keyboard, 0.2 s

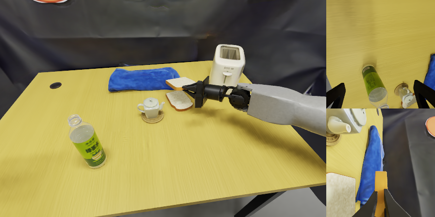R 83 397 533, -88 16 45, -5 -97 25, 7. L -384 230 226, -3 94 33, -7 -33 94, 86. Base. Head -5 44. Camera 508, -1 69 72, 100 1 0

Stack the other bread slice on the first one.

R> a7 f7 i2 q2 l1
